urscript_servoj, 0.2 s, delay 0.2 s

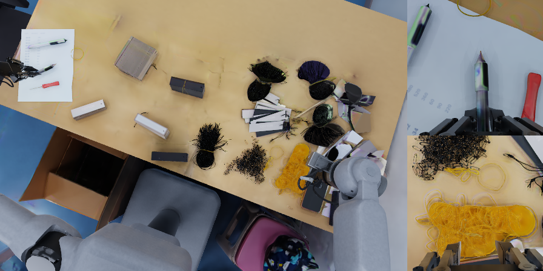R joints 91 40 -138 91 43 -13 -69, 446 -402 153, 1 4 -100, 99 -10 0, 39. L joints 123 17 -56 -48 -61 1 66, 447 666 22, 32 -28 -91, -66 -76 0, 13. Camera 337 -68 1137, 10 3 -99, 36 -93 0
servoj([1.5953, 0.6943, -2.4150, 1.5942, 0.7583, -0.2227, -1.2007]) # right
rq_move(142) # right
servoj([2.1550, 0.2901, -0.9823, -0.8310, -1.0654, 0.0241, 1.1517]) # left
rq_move(217) # left

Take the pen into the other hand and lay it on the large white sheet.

servoj([1.5938, 0.6944, -2.4150, 1.5919, 0.7583, -0.2227, -1.2017]) # right
rq_move(138) # right
servoj([2.1695, 0.2975, -0.9859, -0.8190, -1.0751, 0.0179, 1.1543]) # left
rq_move(180) # left
